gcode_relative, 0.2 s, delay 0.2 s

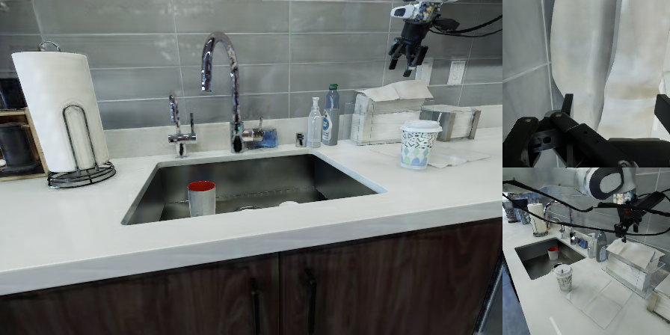R 719 -388 258, 34 -11 -94, -89 30 -35, 81. Camera 123 531 231, 85 -43 -32, -46 -89 -4

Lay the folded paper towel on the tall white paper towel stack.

G91 G1 X-12.9 Y18.4 Z-0.2 A-0.2 B-0.8 C-0.1 S80.8
